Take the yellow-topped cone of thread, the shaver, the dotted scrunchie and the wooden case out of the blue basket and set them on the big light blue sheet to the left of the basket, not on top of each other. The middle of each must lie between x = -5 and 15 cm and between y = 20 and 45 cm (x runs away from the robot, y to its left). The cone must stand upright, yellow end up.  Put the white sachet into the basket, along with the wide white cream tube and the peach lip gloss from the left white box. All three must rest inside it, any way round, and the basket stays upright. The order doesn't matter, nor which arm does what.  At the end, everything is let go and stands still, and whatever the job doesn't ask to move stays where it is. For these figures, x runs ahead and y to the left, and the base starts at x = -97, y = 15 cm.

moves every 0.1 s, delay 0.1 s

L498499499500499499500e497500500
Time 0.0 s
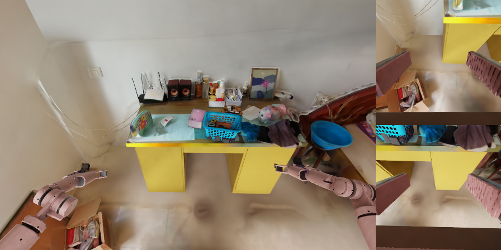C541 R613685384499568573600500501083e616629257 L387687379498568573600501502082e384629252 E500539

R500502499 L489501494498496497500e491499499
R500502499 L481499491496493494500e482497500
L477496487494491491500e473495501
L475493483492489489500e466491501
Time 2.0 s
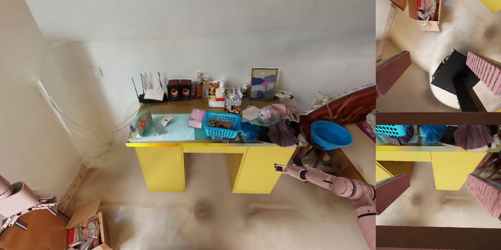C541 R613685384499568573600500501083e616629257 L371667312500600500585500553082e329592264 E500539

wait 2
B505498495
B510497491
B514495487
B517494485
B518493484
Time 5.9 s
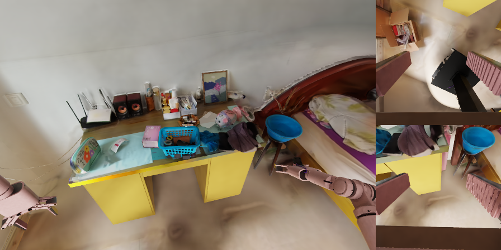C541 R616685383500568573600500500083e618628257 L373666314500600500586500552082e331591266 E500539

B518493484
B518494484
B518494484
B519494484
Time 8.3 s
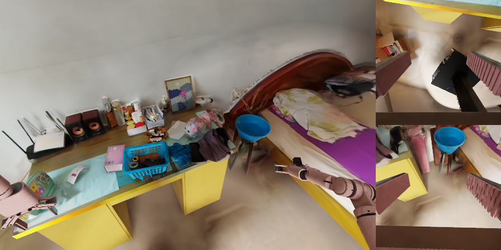C541 R613686384500568573600500500083e615630257 L370667313500600500585500552082e328592266 E500539

B519494485
B518494485
B518493484
B518493484
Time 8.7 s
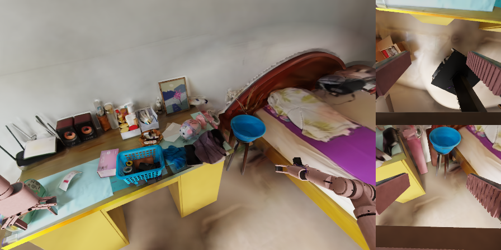C542 R616687384500568573600500500083e618631258 L373668316500600500586500551082e331594268 E500539

B519493484
B519494484
B519494484
B519494484
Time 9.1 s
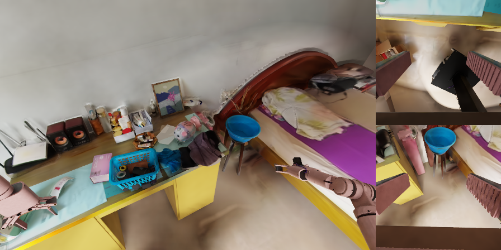C541 R614680383499568573600500501083e617624256 L372661311500600500585500552082e330587263 E500539

B519494485
B519493485
B519493485
B519493484
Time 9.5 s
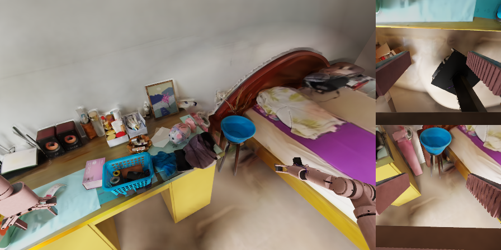C541 R616683387499568573600500501083e619627261 L374665316500600500585500553082e332590268 E500539

B519494484
B519494484
B519494484
B518494484
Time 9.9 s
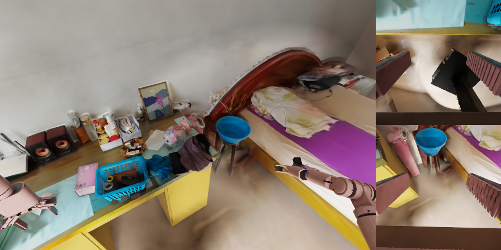C541 R613686389499568573600500501083e617630263 L372667317500600500585500553082e330592269 E500539

B518493484
B518493485
B519493485
B519494485
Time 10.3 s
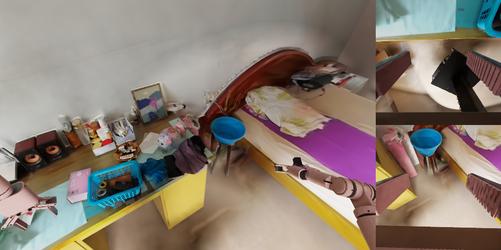C542 R615684378500568573600500500083e617628252 L372665309500600500586500552082e330591262 E500539

B519494484
B519494484
B519494484
B519494484
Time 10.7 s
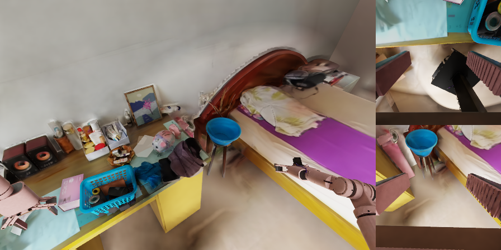C541 R615681383500568573600500500083e617625257 L372662314500600500586500552082e330588266 E500539

B519494484
B519494485
B519494485
B519494484
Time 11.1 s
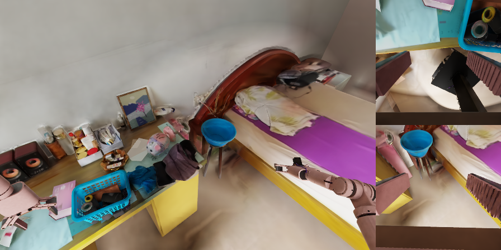C541 R615689382500568573600500500083e617633255 L373671313500600500586500552082e330596265 E500539

B519494484
B519493484
B519493484
B519493485
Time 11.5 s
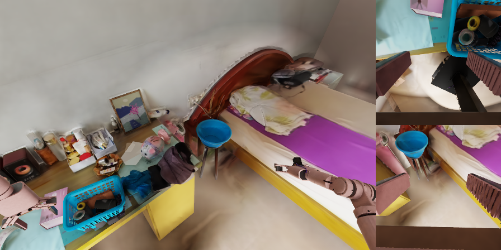C542 R615687381499568573600500501083e618631255 L373668310500600500585500553082e331593262 E500539

B519494484
B519494484
B518494484
B518494484
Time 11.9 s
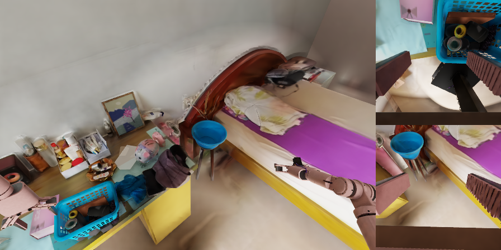C541 R615684381500568573600500500083e616628254 L372665312500600500586500552082e330590264 E500539

B519494484
B519494484
B519494484
B519494485
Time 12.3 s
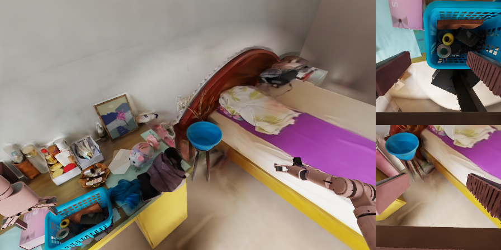C542 R612685382500568573600500500083e614629255 L370667313500600500586500552082e327592265 E500539

B519494485
B514495489
B510497493
B505498496
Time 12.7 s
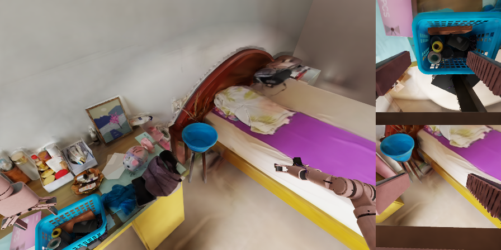C541 R613683383500568573600500499083e615627256 L370664315500600500586500551082e328590267 E500539

hold
hold
hold
hold
L499512498500500500475
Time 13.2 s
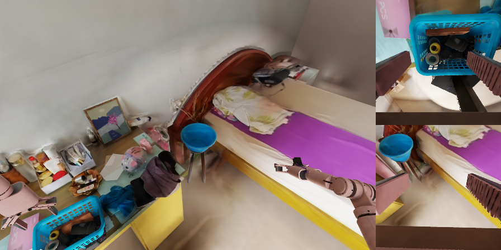C541 R613683383500568573600500500083e614627256 L370664314500600500586500552082e328590266 E500539

L499524496500499500475
L499537492500499500482
L498545491500499500500
L499540491
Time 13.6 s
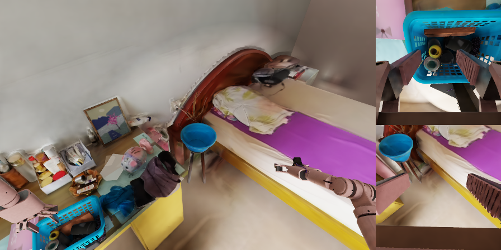C541 R613683383500568573600500500083e614627256 L369676313500600501585499553056e330594262 E500539

L499533494
L500528497
L500524498
L500522499
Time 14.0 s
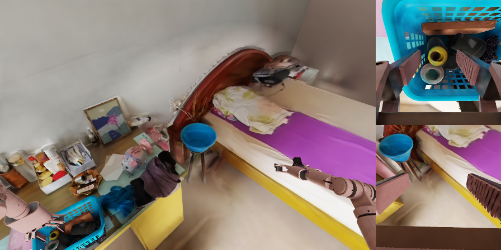C541 R613683383500568573600500500083e614627256 L369690311500600501585500553056e333599258 E500539

L500520499
L500511499500500500460
L500503500500500500460
L500500500500500500460
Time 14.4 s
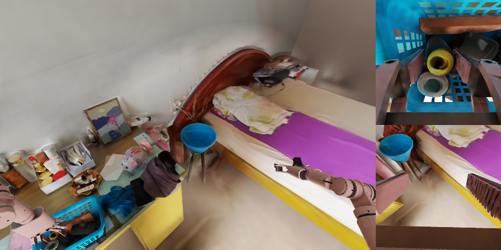C541 R613683383500568573600500500083e614627256 L368696311500600500585500553042e334602257 E500539

L500500500500500500461
L500500500500500500461
L501500500500500499461
hold
